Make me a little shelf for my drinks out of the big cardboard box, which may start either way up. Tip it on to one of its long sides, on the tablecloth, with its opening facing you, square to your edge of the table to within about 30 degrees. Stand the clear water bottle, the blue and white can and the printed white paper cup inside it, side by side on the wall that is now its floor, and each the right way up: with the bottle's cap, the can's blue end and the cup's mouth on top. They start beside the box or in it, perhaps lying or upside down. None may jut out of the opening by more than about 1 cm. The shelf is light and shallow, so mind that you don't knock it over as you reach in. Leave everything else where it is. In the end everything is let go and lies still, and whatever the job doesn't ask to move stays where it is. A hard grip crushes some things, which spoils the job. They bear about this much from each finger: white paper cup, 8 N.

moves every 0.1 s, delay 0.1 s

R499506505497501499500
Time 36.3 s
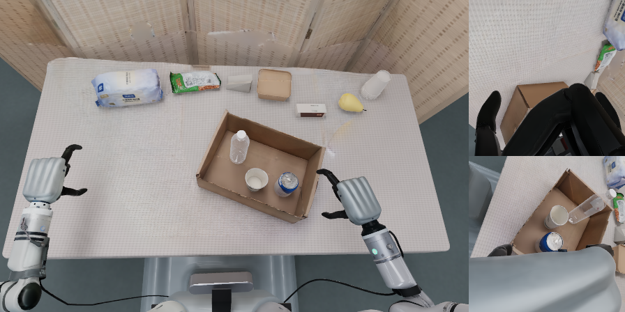C571 R571682286442579521483463591101e623611220 L409686301554573541491456590103e386612221

R498512511493503499500
R495526523485506498500
R494537532480508496500
R490542532479509497500
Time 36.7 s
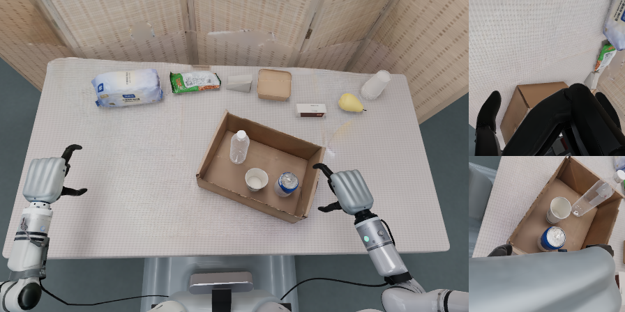C571 R570690293447584513488477596101e622611226 L409686301554573541491456590103e386612221

R488544529479510499500
R486536518486507500500
R487527509494504500500
R490519502
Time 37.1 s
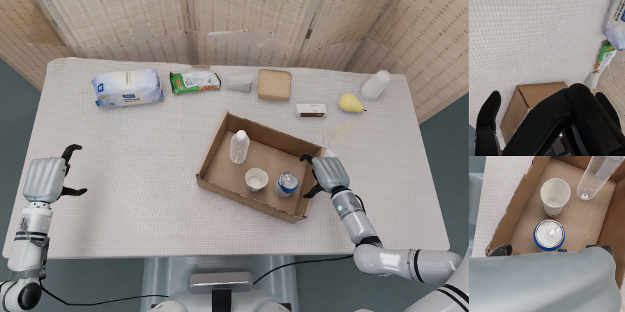C571 R565705303451587499497499600101e616614242 L409686301554573541491456590103e386612221

R494511501
R498504500
hold
hold
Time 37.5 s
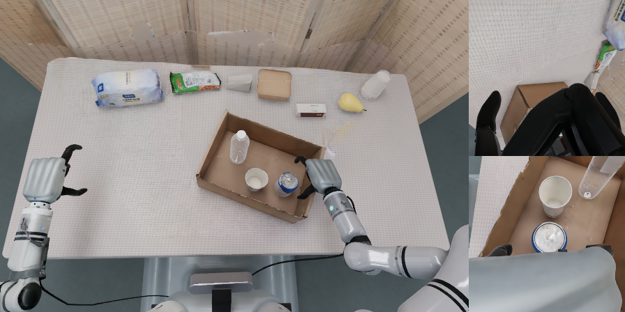C571 R563709303450587499499500600101e615620244 L409686301554573541491456590103e386612221

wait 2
R496506500
R493512501
R489519500
R488523501
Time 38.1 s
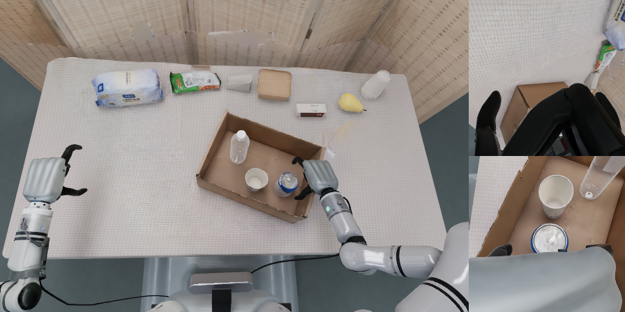C571 R561712303451587499499500600101e614624245 L409686301554573541491456590103e386612221

R489519500
R493511501
R498504501
hold
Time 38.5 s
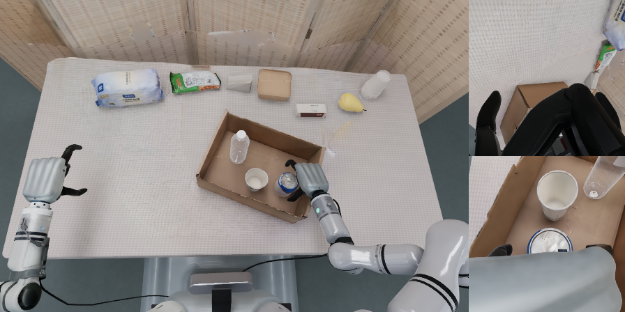C571 R558719303450587499499500600101e612631247 L409686301554573541491456590103e386612221

hold
hold
hold
R500500501500499500460
R500500501500499500460
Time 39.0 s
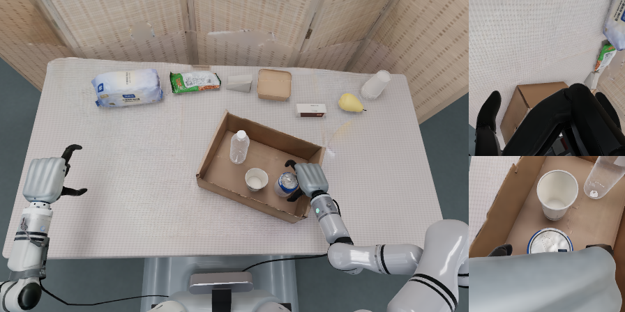C571 R558719303450587499499500600091e612631247 L409686301554573541491456590103e386612221

R500500500500500500460
R500500500500500500478
R500500500500500501478
R500500500500500501478
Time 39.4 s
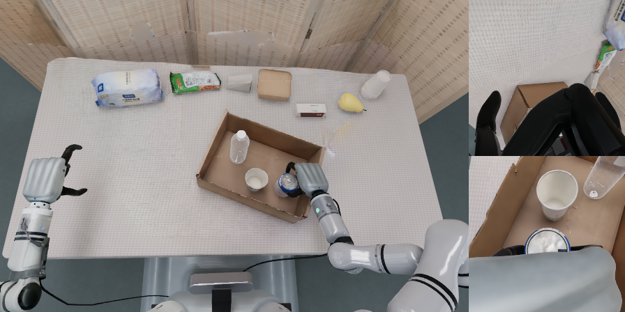C571 R558719303450587499498500600064e612631247 L409686301554573541491456590103e386612221

R500494500
R500488500
R502475504502500500490
R503465507504500500490
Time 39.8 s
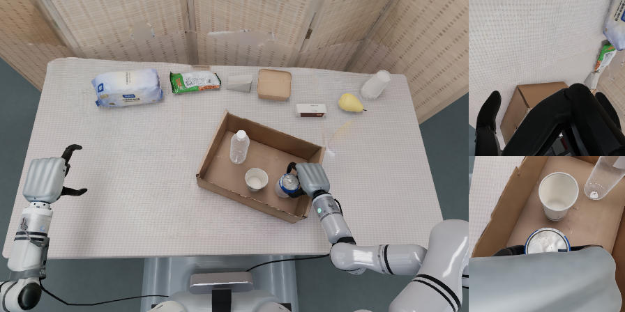C571 R558716302450587498498501600064e613629246 L409686301554573541491456590103e386612221

R513461518512502501490
R522462527518503502490
R530465532522504502490
R530465534523504501490
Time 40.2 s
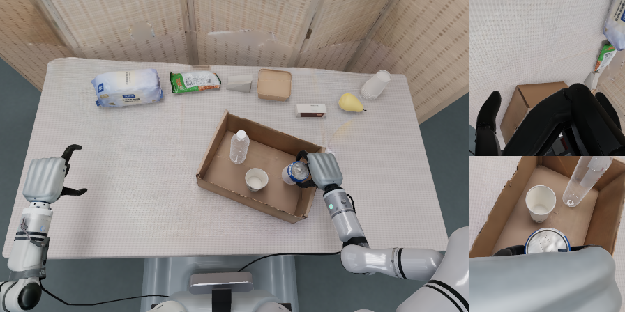C571 R564702310448584514501484599064e616624243 L409686301554573541491456590103e386612221

R530468533523504502490
R531469534523504503490
R535478534518504500490
R535484534514505499490
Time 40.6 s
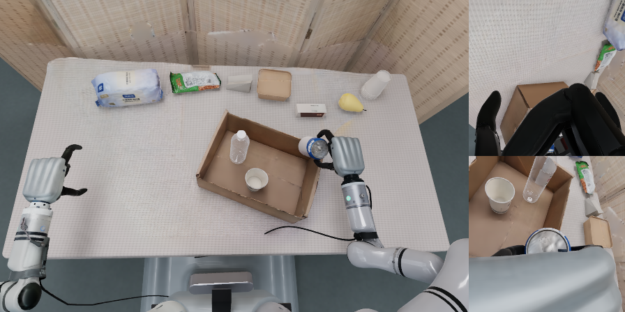C571 R576691324446574541508456589064e617630239 L409686301554573541491456590103e386612221

R535500532503504497490
R534512530493502496490
R534522527483502498490
R534527523478502499490
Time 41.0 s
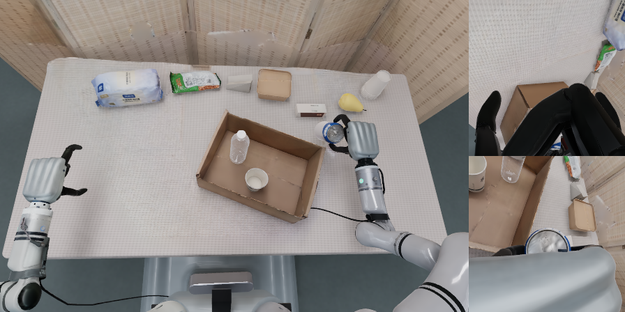C571 R590693336450576542511457590064e615630242 L409686301554573541491456590103e386612221

R530530519476502501490
R529530517477502501490
R523527513481502501490
R518524509485502500490
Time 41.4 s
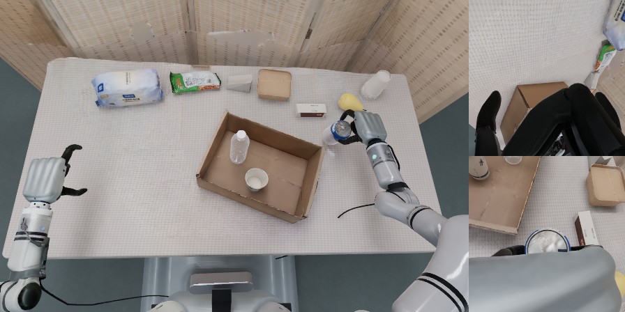C571 R601705344450585518514488598064e612623249 L409686301554573541491456590103e386612221

R509519505490501500490
R506513503495500498490
R503505502
hold
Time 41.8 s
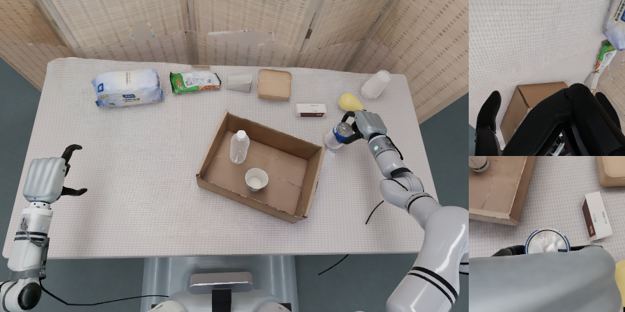C571 R605713346451587508516500599064e608625253 L409686301554573541491456590103e386612221

R500498502
R500498502
R500498502
R500498502
R500499502
hold
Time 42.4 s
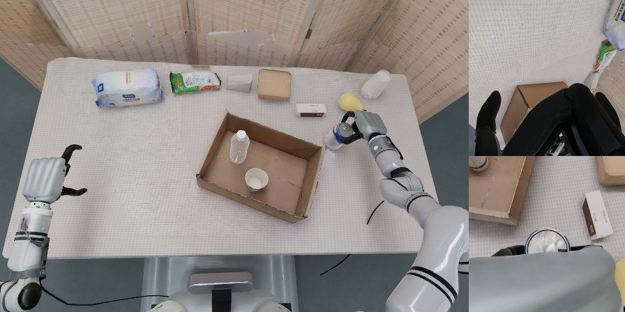C571 R605713346451587508516500599064e608625253 L409686301554573541491456590103e386612221

hold
hold
R500505500
R500511500
R500516499
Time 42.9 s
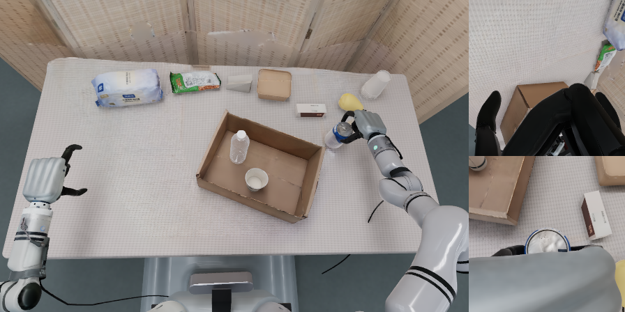C571 R605713347451587508516500599064e608627253 L409686301554573541491456590103e386612221

R502518498
R502513498
R501508498
R502503500
